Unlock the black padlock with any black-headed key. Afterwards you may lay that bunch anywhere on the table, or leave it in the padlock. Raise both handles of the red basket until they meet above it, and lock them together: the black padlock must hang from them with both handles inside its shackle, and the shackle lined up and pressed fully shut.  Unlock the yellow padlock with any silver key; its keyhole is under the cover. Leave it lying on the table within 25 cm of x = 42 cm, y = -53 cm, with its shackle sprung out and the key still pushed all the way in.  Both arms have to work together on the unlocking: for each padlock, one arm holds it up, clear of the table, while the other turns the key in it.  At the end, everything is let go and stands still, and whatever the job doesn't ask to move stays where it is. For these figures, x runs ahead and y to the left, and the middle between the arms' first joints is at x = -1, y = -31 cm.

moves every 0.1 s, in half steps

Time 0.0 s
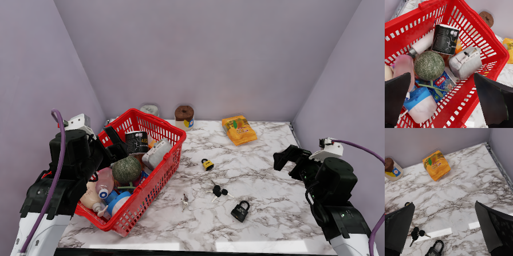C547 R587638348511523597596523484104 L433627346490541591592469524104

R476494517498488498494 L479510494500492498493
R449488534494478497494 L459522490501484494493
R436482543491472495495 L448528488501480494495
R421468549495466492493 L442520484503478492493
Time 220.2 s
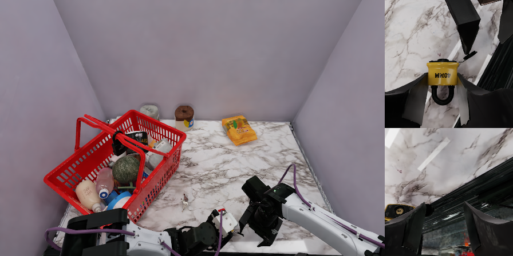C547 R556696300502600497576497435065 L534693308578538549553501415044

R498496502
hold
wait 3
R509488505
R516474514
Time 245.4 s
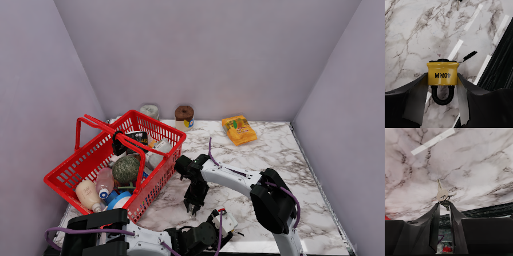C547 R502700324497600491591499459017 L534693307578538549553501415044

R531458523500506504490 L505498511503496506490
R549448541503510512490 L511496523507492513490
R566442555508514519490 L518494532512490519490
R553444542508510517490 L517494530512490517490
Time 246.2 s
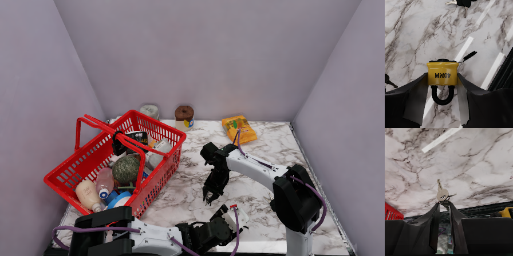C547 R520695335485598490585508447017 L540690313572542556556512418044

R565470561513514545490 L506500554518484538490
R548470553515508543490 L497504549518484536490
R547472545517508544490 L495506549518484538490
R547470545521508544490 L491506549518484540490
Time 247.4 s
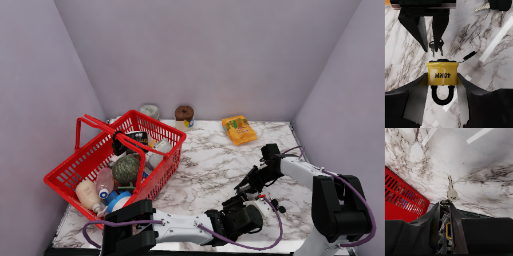C547 R551695345447585510559544432017 L546686327548550572557545431044

R517468512522502514490 L481502526511490525490
R513470513519502512490 L483500524511490523490
R513472509517504510490 L482500522510490521490
R511472509517504510490 L484498522510490521490
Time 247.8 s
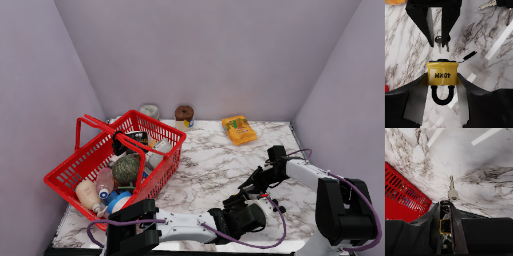C547 R554695345445583514556548432017 L546686329545550574556549433044

R511470509517504510490 L484498522508490519490
R511472511517502510490 L484498522508490519490
R505474511515500508490 L482498520508492517490
R501474510515500506490 L482500516508492515490
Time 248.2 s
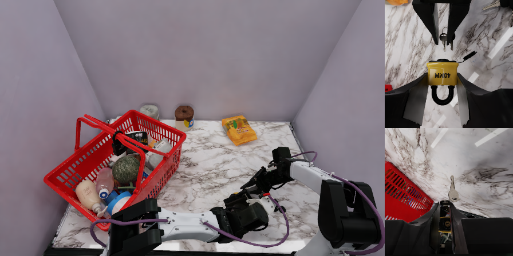C547 R557694345444581517553550432017 L547685330543550575555551434044

R495474511513498507490 L481502514506494515490
R495474509513498507490 L481502514506494513490
R495474511513498507490 L483502512506494513490
R495474511513500505490 L485500512505494511490
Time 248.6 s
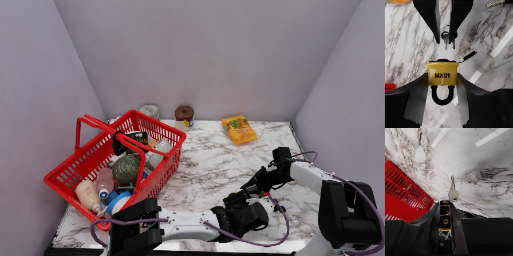C547 R557693345443581518553552433017 L545685331540551576554554436044

R497478508511500505490 L489500509505494510490
R499484506508500503490 L492500505503496506490
R498494504 L496500502
hold
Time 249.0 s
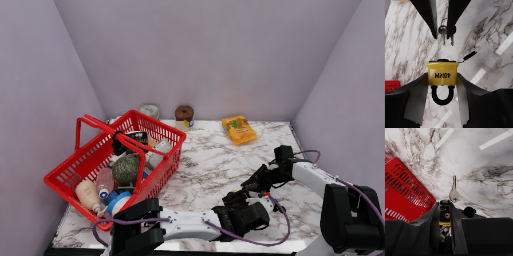C547 R556690346442578522552556436017 L544685332537551578553557438044

R500504498
R500504498
R500506498
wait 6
R511510511491498487490
R524518521483496472490
R536524532478494460490
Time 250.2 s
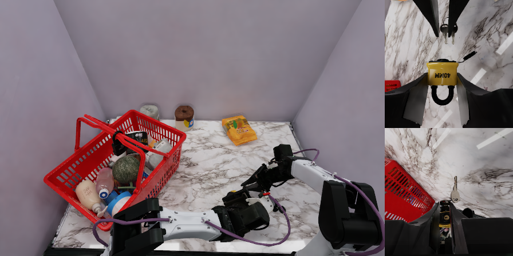C547 R558692348445582518555551434017 L544685332537551578553557438044

R542526538474492450490
R541528528472490447490
R542530519468490445490
R544532513468490445490
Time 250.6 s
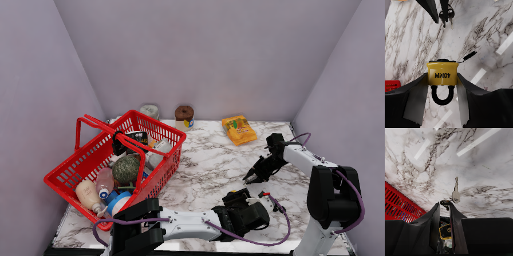C547 R562695357463593509566532432017 L544685332537551578553557438044

R545532507468490445490
R531538489471492453490
R515540472473492459490
R502542460478494466490
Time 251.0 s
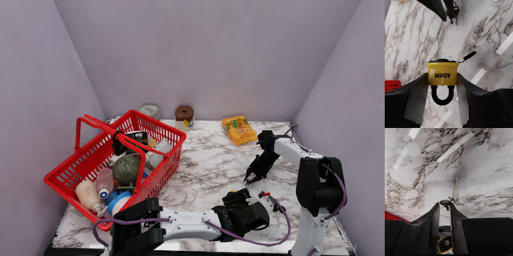C547 R565701357481598497573512433017 L544685332537551578553557438044

R496542462481496470490
R499532470485500475490
R503532474488502479490
R503530475490502483490
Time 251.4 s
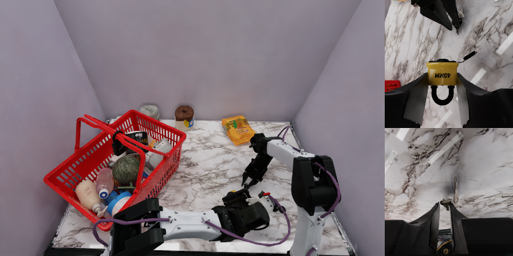C547 R563705354488599492575504434017 L544685332537551578553557438044

R501528476493502487490
R498528478493502489490
R498522484495502490490
R499516488497502490490
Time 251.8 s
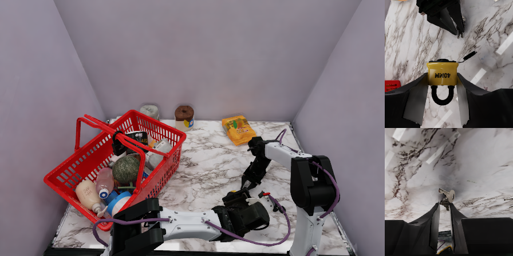C547 R562708352489599491575502434017 L544685332537551578553557438044

R499514488497502490490
R499512488497502490490
R501508490497502490490
R503508490497502490514
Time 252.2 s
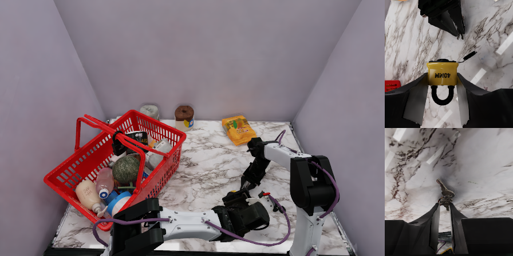C547 R562709351489599491575502434017 L544685332537551578553557438044

R503508490497500490508
R503506490497500490507
R503504492497500490500
R503502494497500492500
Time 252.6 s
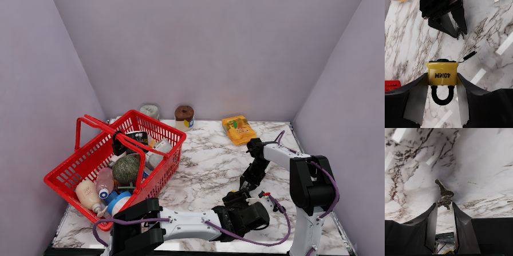C547 R562709351491599490575501433025 L544685332537551578553557438044

R503502494497500492500
R503502494497500494500
R503502494497500494500
R503502494497500494500
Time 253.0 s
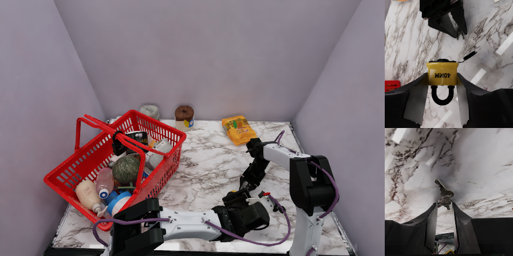C547 R562709351491599490574500433025 L544685332537551578553557438044

R506502497497498494500
R508502499497498494500
R510502503497498494500
R515502504
R515502504497498494500
R513502505
R513502505
R513502505
R513502505
R513502505
R511502505
R508502503
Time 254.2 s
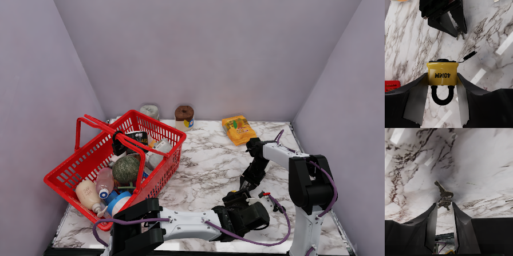C547 R562709351493599489574498433025 L544685332537551578553557438044

R506500501
R504500502
hold
hold
